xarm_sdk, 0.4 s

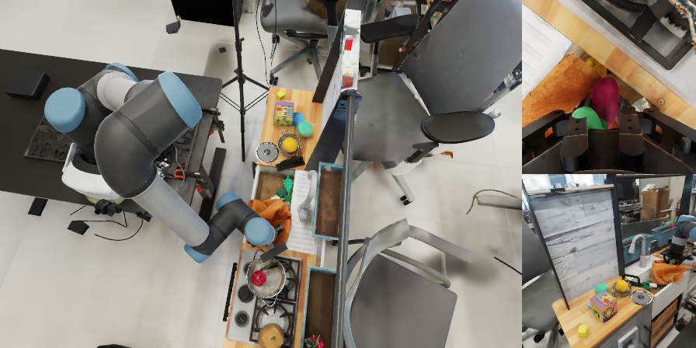R 635 -171 103, 12 13 -98, -76 -63 -17, 26. Camera 638 -343 1190, -7 36 -93, 98 20 0
arm.set_servo_cartesian([634.5, -170.7, 103.4, -170.1, 1.4, -50.0])
arm.set_gripper_position(258)

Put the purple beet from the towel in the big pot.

arm.set_servo_cartesian([636.7, -168.4, 143.7, -169.9, 1.2, -49.5])
arm.set_gripper_position(0)
